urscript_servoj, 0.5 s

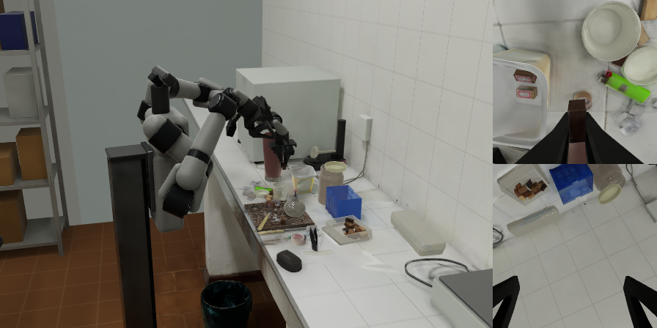R joints 43 74 126 -137 31 -39 -90, 277 -251 383, 78 4 -63, 29 86 41, 89. L joints -70 35 -68 -102 -9 45 -75, 481 64 123, 8 -1 -100, -98 21 -8, 13. Camera -368 -1632 814, 35 87 -34, 93 -38 0
servoj([0.7422, 1.2923, 2.1962, -2.3882, 0.5492, -0.6776, -1.5795]) # right
rq_move(3) # right
servoj([-1.2214, 0.6082, -1.1796, -1.7877, -0.1542, 0.7940, -1.3064]) # left
rq_move(219) # left

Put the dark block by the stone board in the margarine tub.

servoj([-1.1104, 0.3322, -1.0518, -1.1938, -0.4267, 0.3439, -1.3143]) # left
rq_move(239) # left
